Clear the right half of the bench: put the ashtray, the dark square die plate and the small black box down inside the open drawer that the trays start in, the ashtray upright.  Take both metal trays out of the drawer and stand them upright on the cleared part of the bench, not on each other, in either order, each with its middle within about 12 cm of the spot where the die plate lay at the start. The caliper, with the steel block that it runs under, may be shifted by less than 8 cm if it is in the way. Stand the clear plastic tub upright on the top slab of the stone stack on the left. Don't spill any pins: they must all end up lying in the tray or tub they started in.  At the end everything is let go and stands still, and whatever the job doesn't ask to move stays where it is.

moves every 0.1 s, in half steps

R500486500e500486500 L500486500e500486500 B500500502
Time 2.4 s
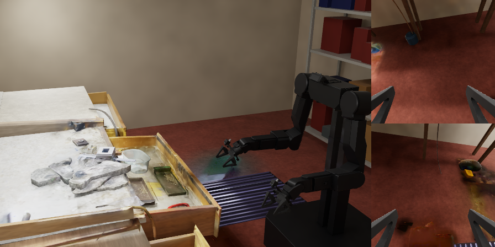C520 R549760804418554482470485594099e659736846 L594759670424553462465517592099e706736705

R499474502e499472502 L500474500e499472502
R501460503e499458502 L500460500e499458502
R501448503e499446502 L500450500e500448500
R501440503e499438502 L500440500e500438500
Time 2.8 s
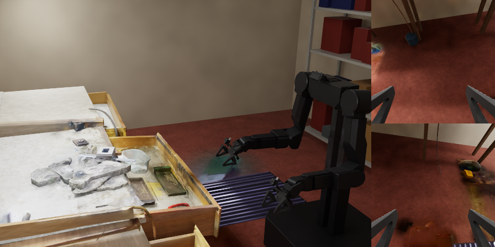C520 R549757804418554482470485594099e659734846 L594757670424553462465517592099e706733705

R499432502e499430502 L500434500e499432502
R499422502e499422502 L499424502e499424502
R498418499e500416500 L498418499e499416502
R498416499e500408500 L498416499e499408502
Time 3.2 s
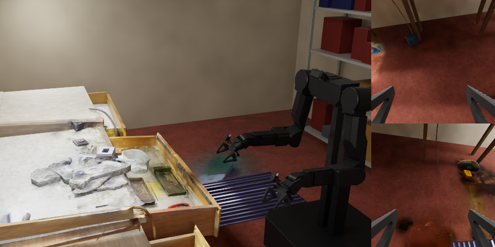C520 R549753804418554483470485594099e659731846 L594752671424553462465516592099e706731705

R497418501e500400500 L498418499e499400502
R497414501e501392498 L498418499e499392504
R496416499e504384495 L498416499e499386508
R496414499e503378492 L498416499e498378512
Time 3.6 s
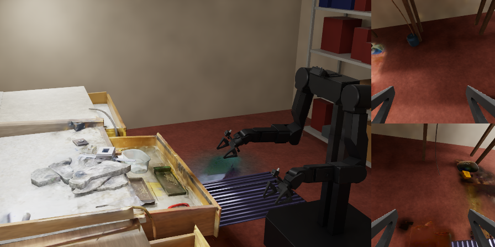C520 R550745804418555483470485594099e658728847 L594745671425554462465516592099e707727704

R496414499e505370491 L497416501e499372515
R494424500e505376491 L497432501e499378515
R494438498e506384487 L496444499e499384516
R494436498e507376485 L498442499e498378518
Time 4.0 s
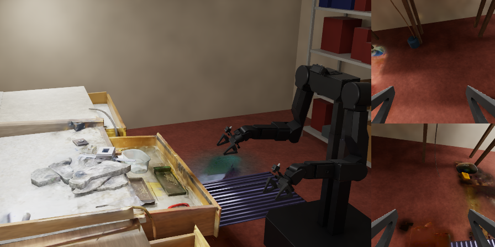C520 R549740805418554482470485594099e658724848 L594740671424553462465517592099e707724703

R496444499e507382485 L500448500e498384518
R496436499e507374485 L498440499e498376518
R496442499e507380485 L498448499e498382518
R494434498e507372485 L498438499e498374518
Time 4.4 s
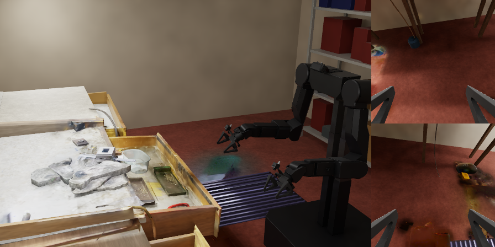C520 R550737805418554483470485594099e658721848 L594737671424553462465517592099e707721703

R494440498e506378487 L498444499e498380518
R494444498e507384485 L498450499e498386518
R494436498e507376485 L498442499e498378518
R496442499e506382487 L500448500e498384518
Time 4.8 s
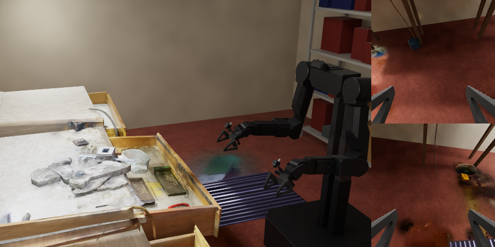C520 R550734805418554482470485594099e658718848 L594734671424553462465516592099e707718703

R496436499e506374487 L498440499e498376518
R496442499e506380487 L498448499e498382518
R494434498e507372485 L498438499e497374520
R494438500e507378485 L498444499e498380518
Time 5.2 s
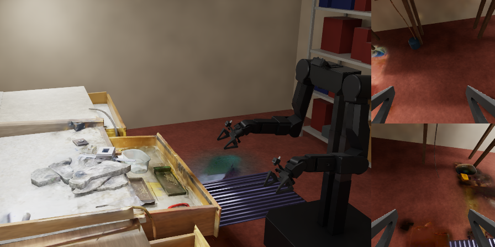C520 R550731804418554483470485594099e658715848 L594731671425553462465516592099e707715703

R494444500e507384485 L498450499e498386518
R494436500e507376485 L498442499e497378520
R496442501e507382485 L500448500e498384518
R495434503e507374485 L498440499e498376518
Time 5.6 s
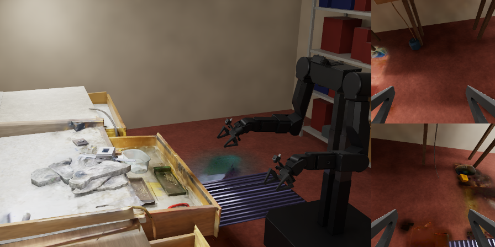C520 R550728804418554482470485594099e658712848 L594728671424553462465516592099e707712703

R495442503e507380485 L498448499e498382518
R494436500e507376485 L498442499e497378520
R496444501e507382485 L498448499e497384520
R493448502e507388485 L499454497e498390518
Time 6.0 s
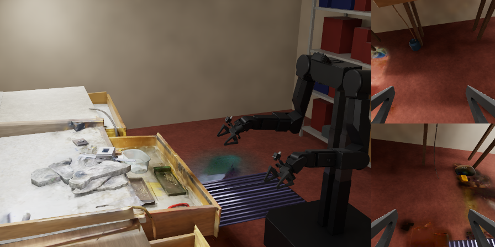C520 R550725804418554482470485594099e658709848 L594725671424553462465516592099e707709703

R495456503e507394485 L499460497e498396518
R496462501e506400487 L501468498e498402518
R497466503e506406489 L503472499e498408518
R499468504e506410489 L503472499e499412516
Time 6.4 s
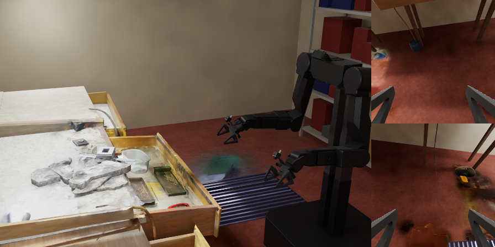C520 R549724804418554482470485594099e658706848 L594724670424552462465517592099e707706703

R497466503e506416489 L500470500e499418516
R499466502e506422489 L499470502e497424516
R499466502e506428489 L501470504e499430516
R501464498e506434489 L502468501e499436515
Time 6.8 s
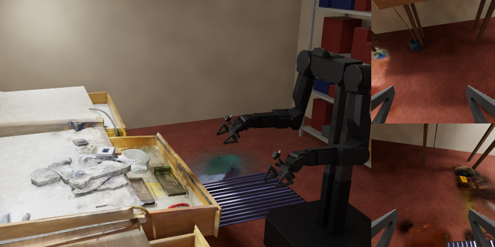C520 R549724805418554482470485594099e658704847 L594724671424553462465517592099e706703704

R501468498e505440491 L501464496e499440510
R500468500e504446493 L501466496e498446506
R499468502e503450497 L500466500e499450504
R500466500e503456499 L500466500e499456504
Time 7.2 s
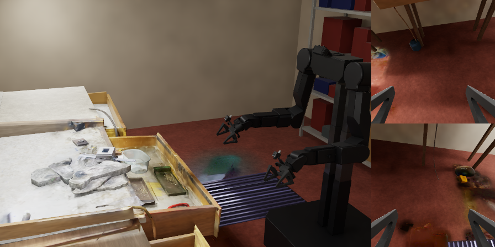C520 R549724805418554482470485594099e659701847 L594723670424553462465517592099e706700705

R500466500e503462499 L500466500e499462502
R501470498e503468499 L500470500e499468502
R500476500e503474499 L500476500e499474502
R501482498e501480498 L498482499e499480502
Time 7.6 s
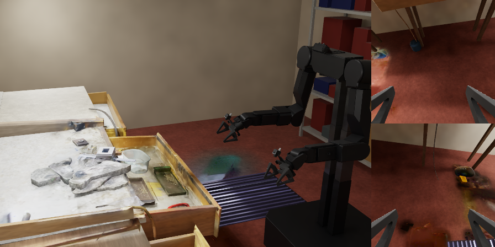C520 R549721805418554482470485594099e659698846 L594720670424553462465517592099e706698705

R501488498 L498488499
R501492498 L500494500
R499496497
R499496497 L498496499
R499496497 L498496499
R499496497 L498496499
R501496498
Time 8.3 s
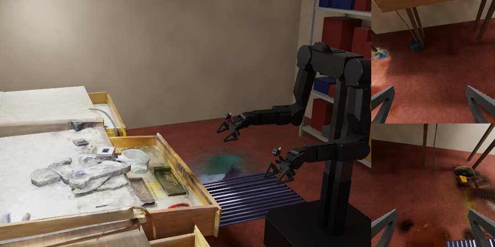C520 R549720805418554482470485594099e659697846 L594720670424553462465517592099e706697705

hold
R501488498501500498500 L507488511501504498500
R501478498 L516480520499506496500
R499456497499502496500 L528458535498514493500
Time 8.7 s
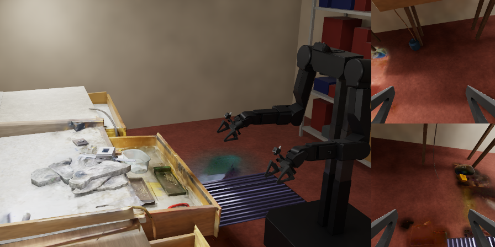C520 R550720805420557483470485594099e658697846 L595719673425556464468517593099e708697704

R496442499499502491500 L538450549498522487500
R490420499497504490500 L545434555498530482500
R489408501498506487500 L546422562496538480500
R491400501498508482500 L545420562494540479500
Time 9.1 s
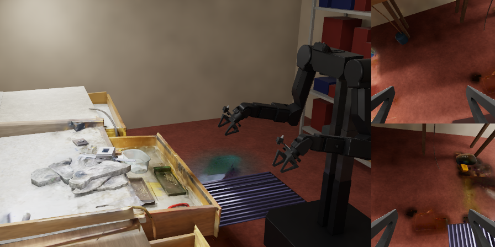C520 R551710805429569487471488595099e653696845 L604709684430569481490518598099e714695699

R489396501498508480500 L545426560494542479500
R489394501499510478500 L543434559495542477500
R490398499498510476500 L541434554495540477500
R491400497498510476500 L534432556494542479500
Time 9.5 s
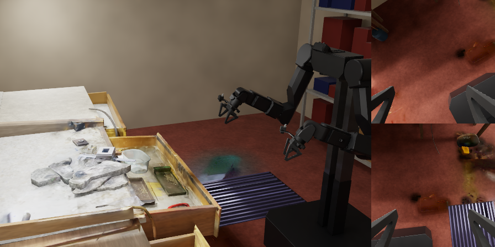C520 R551693804446583488477499597099e638689844 L615701696444583500521515597099e715689688

R493404496498510476500 L531426553494542481500
R493408527522502478500 L535430552494540479500e464410369
R504410527517506468500e315188637 L538432555495540477500e452354321
R511414525516508465500e362218575 L553434548486546474500
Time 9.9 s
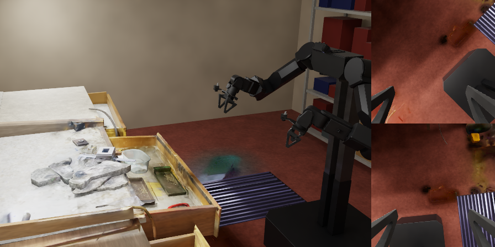C520 R551678800460591487478505597099e608655867 L622688707461591514547506588099e707672666

R507414541517512468500e407254544 L553432556489544477500
R495420545517510482500 L550442564494538481500e422360419
R490436524511504493500 L548448552493530485500e430380444
R504478506503502491500 L540464531493520489500
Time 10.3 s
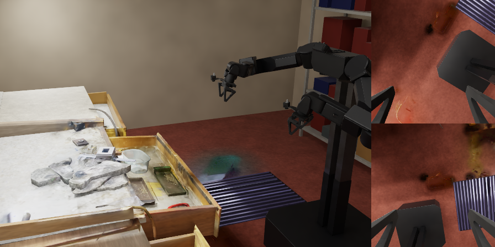C520 R551664803472596494482501598099e597624872 L630677718477595519565501576099e693648650

R501482509504502495500 L531474526496516494500
R495482509e497468501 L523488514499508496500
R496494511e499478504 L512494502
R497502514 L510500495
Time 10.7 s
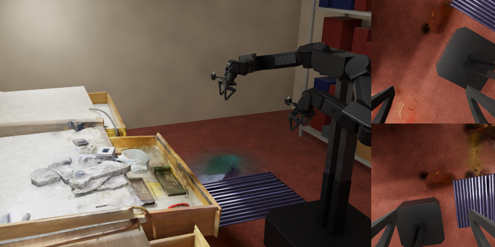C520 R551662803473596494482501598099e595619871 L632675721479596520568500573099e689644649

R499502510 L510500495e503482492
R499500510 L510502495
R499500510 L511500493
R497500508 L507500498
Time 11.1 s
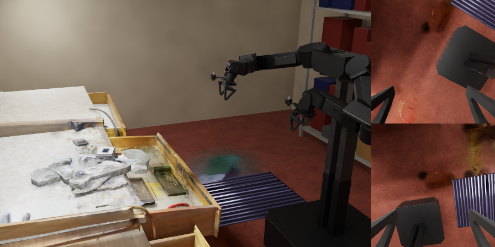C520 R551662804473596495483500599099e596619872 L633675721480596519568500573099e689642648

L506500502
hold
hold
hold
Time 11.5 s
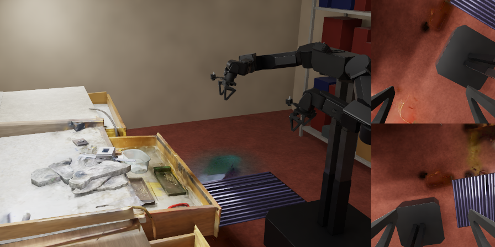C520 R551662804473596495483500599099e595619872 L634675721480596519569500573099e689642648

B505501500
B510501501
B515501501
B518502501
B520502500
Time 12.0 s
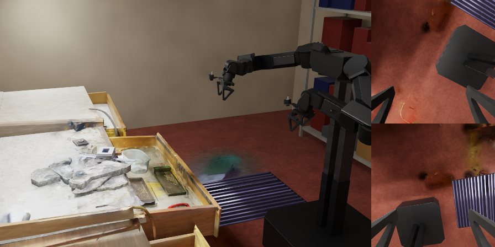C520 R548662803473596495483500599099e593619871 L631675720480596519569500573099e687642647

B520503500
B520503500
B520503500
B520504501
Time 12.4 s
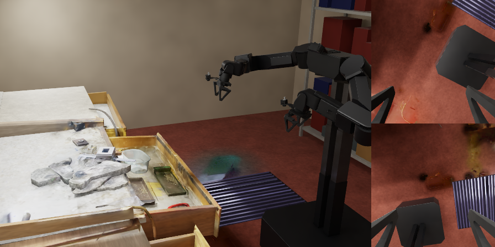C520 R544662802473596495484500599099e589619869 L626675718480596519569500573099e682642645

B520504501
B520504500
B520503500
B521503501
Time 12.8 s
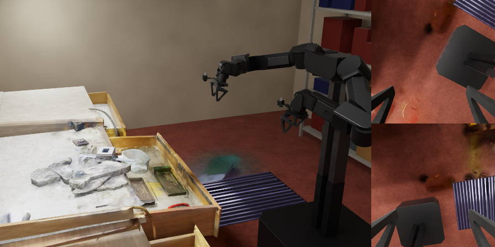C520 R539662799473596495483500599099e584619867 L622675716480596519569500573099e678642643

B521503501
B521503501
B520504501
B520504500
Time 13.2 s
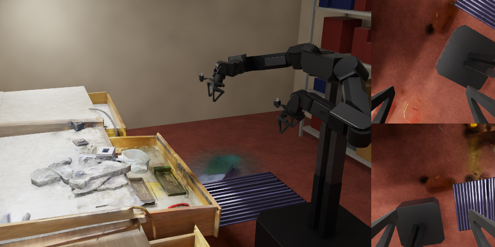C520 R535662797473596495483500599099e579619865 L618675714480596519569500573099e673642641

B520504500
B520503501
B520503500
B520503501
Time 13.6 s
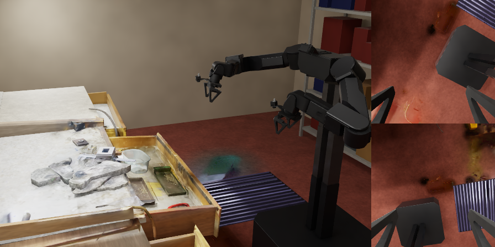C520 R531662795473596495483500599099e575619863 L614675712480596519569500573099e670642639

B520503501
B520504500
B520504500
B520504500
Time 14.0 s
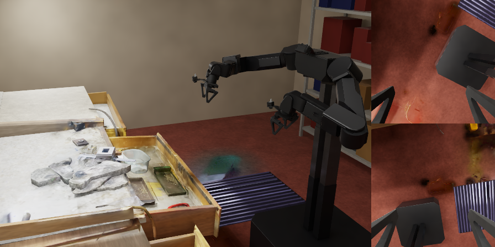C520 R526662793473596495483500599099e571619861 L609675710480596519569500573099e665642637

B520503501
B520503501
B520503501
B520503501
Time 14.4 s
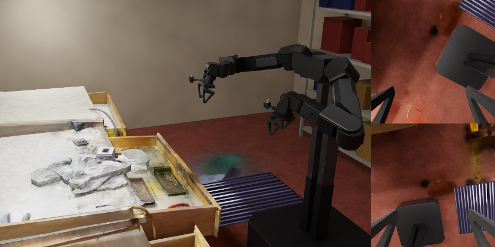C520 R521662791473596495483500599099e566619858 L604675707480596519569500573099e660642635

B520504501
B520504500
B520504500
B521503501
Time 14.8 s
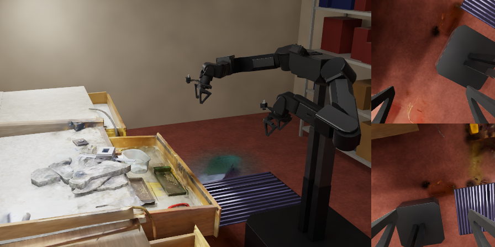C520 R517662788473596495483500599099e561619856 L600675705480596519568500573099e656642633

B521503501
B521503500
B520503500
B520504501
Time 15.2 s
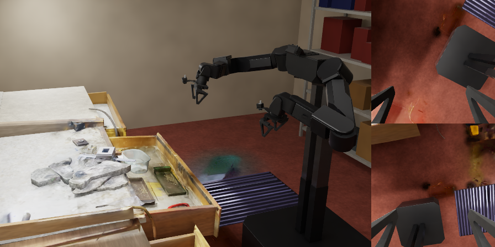C520 R512662786473596495483500599099e557619854 L595675703480596519568500573099e652642631

B520504501
B520504501
B520503501
B520503501
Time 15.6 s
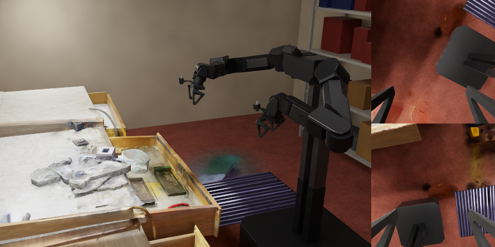C520 R508662784473596495483500599099e552619852 L591675701480596519568500573099e647642628

B520503500
B520503500
B520504501
B520504501
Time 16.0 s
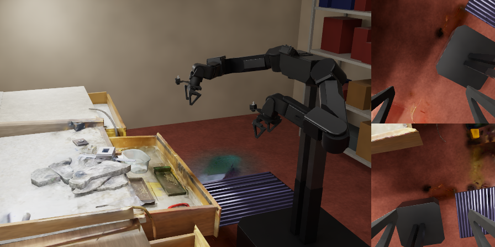C520 R504662782473596495483500599099e548619850 L587675699480596519568500573099e643642627

B520504500
B520503500
B521503501
B521503501
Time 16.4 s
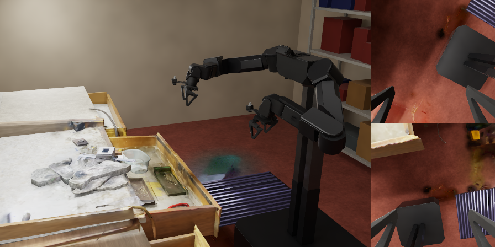C520 R499662780473596495483500598099e543619847 L582675697480596519568500573099e639642624

B521503500
B520504501
B520504501
B520504501
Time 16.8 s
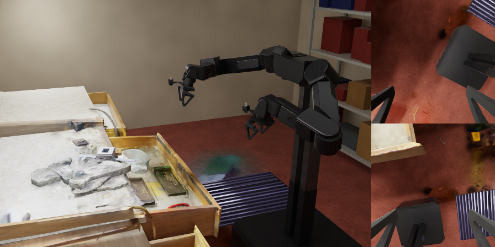C520 R494662777473596495483500598099e539619845 L578675694480596519568500573099e634642622

B520503501
B520503500
B520503500
B520503501
